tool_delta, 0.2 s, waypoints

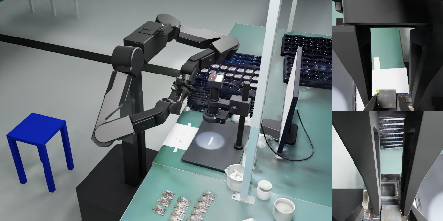R 57 1079 1621, 39 47 79, 90 0 -44, 37. L 66 1063 1631, -30 74 -60, -90 -1 44, 16. Base. Camera 1295, 0 56 83, 100 0 0

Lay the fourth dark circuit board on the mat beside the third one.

R500500500500500500463 L500499495500500500501 B500500500
